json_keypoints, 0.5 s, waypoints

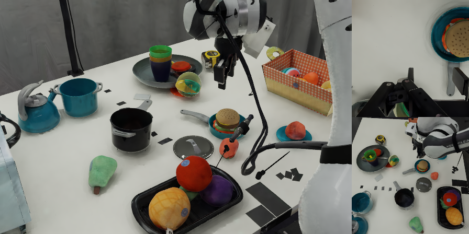R 653 -317 136, 14 -14 -98, -46 87 -19, 59. Camera -101 368 698, 68 -46 -57, -56 -83 0
{"arm": {"points": [635.7, -300.3, 253.7, 671.1, -351.1, 143.5, 634.2, -282.5, 128.6]}}

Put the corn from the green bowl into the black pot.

{"arm": {"points": [768.5, -235.3, 252.0, 818.1, -300.4, 155.7, 773.9, -241.5, 125.8]}}
